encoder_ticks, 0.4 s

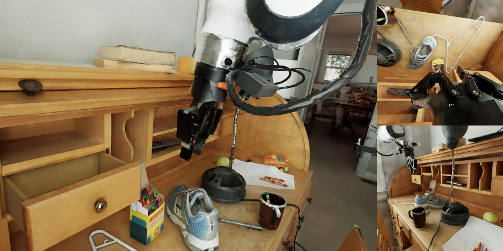R joints -38 1 48 -126 1 137 9, 569 108 276, 17 4 -98, -1 100 4, 37. Camera 358 469 436, 51 -82 -25, -83 -55 9
1619,2058,2597,618,2056,3607,2151,37

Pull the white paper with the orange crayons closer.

1589,1899,2452,441,2180,3648,1873,68
